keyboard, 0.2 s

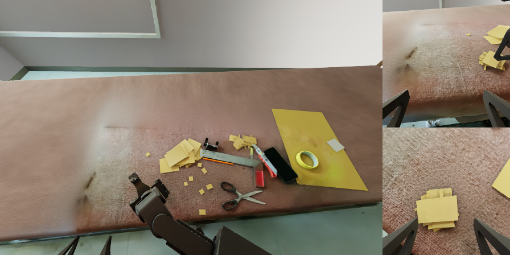R -153 610 83, -28 91 29, 73 1 68, 75. L -308 582 -53, 0 35 94, 100 3 -1, 99. Camera 658, 1 84 55, 100 -1 0

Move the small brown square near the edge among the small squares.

R> d21 r8 s4 e5 x8
